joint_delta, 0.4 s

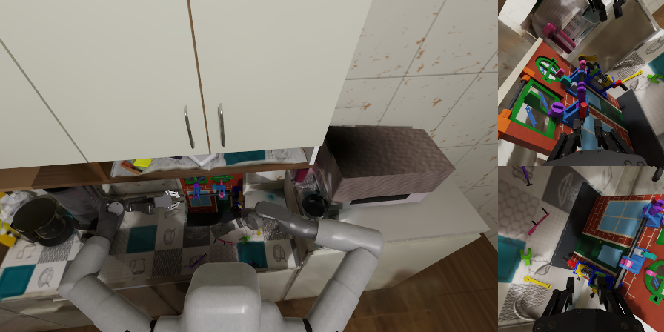R joints 102 39 -91 -115 15 40 51, 429 11 291, 44 41 -80, 68 43 59, 31. L joints -70 59 84 -56 -63 -55 -67, 525 238 269, 24 -96 -14, -72 -8 -69, 18. Camera -78 -32 1231, 63 -2 -77, -1 -100 2

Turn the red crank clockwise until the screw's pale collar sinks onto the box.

R281627558406559527203502 L607575534326410579639499
